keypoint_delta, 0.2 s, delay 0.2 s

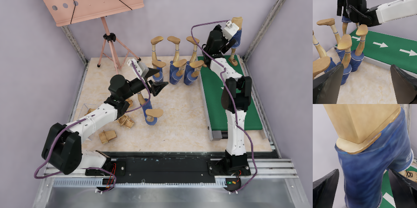R 366 617 782, 69 -2 72, 69 31 -66, 80. L 1 552 455, 86 -16 48, 49 4 -87, 73. Camera 860, -3 87 50, 100 4 0

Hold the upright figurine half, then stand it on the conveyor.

R498495441396529523442531577 L469471520496583515482579517
